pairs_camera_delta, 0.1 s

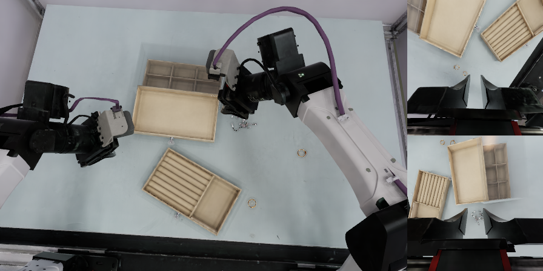R 53 -81 656, -71 2 71, 25 -93 28, 40. L -217 28 645, 52 5 85, 35 89 -27, 26. Camera 753, 0 -28 -96

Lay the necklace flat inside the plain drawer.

R: position x=+37 y=+14 z=+25 rotation rx=-2.7 ry=+7.2 rz=-12.0 grip=+1 | L: position x=+0 y=+0 z=+0 rotation rx=-0.1 ry=+0.0 rz=+0.1 grip=+1
